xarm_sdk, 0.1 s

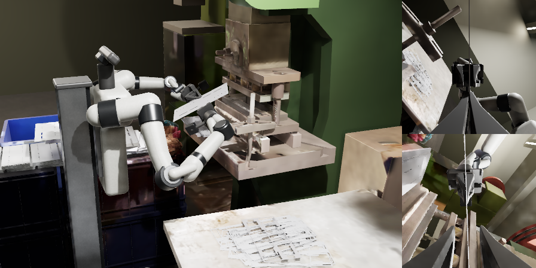R 381 13 343, 9 100 -1, -49 5 87, 26. L 430 172 354, 13 -98 18, -49 9 86, 1. Camera -335 -1691 915, 36 87 -34, 92 -38 0
right.set_servo_cartesian([380.9, 13.1, 342.7, 90.7, 29.3, 175.1])
right.set_gripper_position(242)
left.set_servo_cartesian([429.9, 172.0, 354.3, 78.4, -28.1, 12.8])
left.set_gripper_position(11)

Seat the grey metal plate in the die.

right.set_servo_cartesian([384.7, 20.2, 341.4, 91.1, 29.6, 174.7])
right.set_gripper_position(249)
left.set_servo_cartesian([430.6, 173.0, 354.8, 79.3, -28.3, 12.6])
left.set_gripper_position(0)
